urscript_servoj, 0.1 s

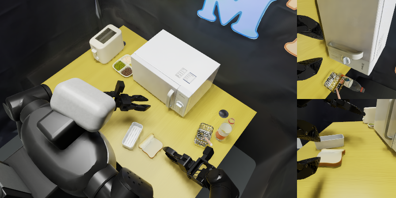R joints -34 -65 59 -88 -108 56 26, 313 -174 96, 0 87 -50, 0 -50 -87, 37. L joints 16 11 -7 -130 16 46 -16, 441 66 153, 74 -54 -40, -49 -84 24, 44. Camera 16 -332 1194, 37 34 -86, 67 -74 -1
servoj([-0.5906, -1.1414, 1.0307, -1.5385, -1.8830, 0.9712, 0.4459]) # right
rq_move(153) # right
servoj([0.2796, 0.1904, -0.1138, -2.2716, 0.2795, 0.7942, -0.2734]) # left
rq_move(133) # left

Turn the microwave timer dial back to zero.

rq_move(150) # right
servoj([0.2630, 0.1662, -0.1462, -2.2988, 0.1465, 0.7943, -0.2742]) # left
rq_move(130) # left
